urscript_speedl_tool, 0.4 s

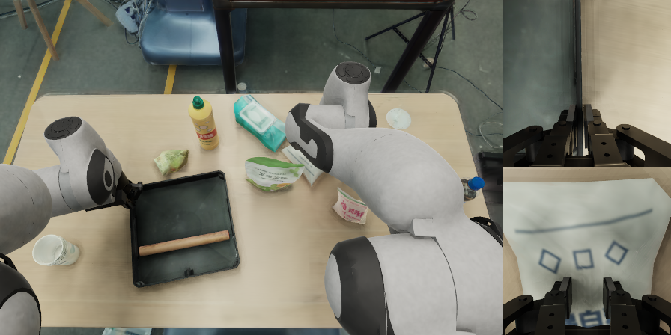R 193 859 425, -1 100 0, 62 0 -78, 24. L -353 850 246, 4 99 -17, -98 0 -19, 6. Camera 893, -2 93 38, 100 2 0

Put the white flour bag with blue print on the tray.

speedl(in_tool([0.001, -0.001, -0.196, 0.00, -0.01, 0.00]), a=5) # right
rq_move(254) # right
speedl(in_tool([0.000, 0.000, 0.000, 0.00, 0.00, 0.00]), a=5) # left
rq_move(254) # left
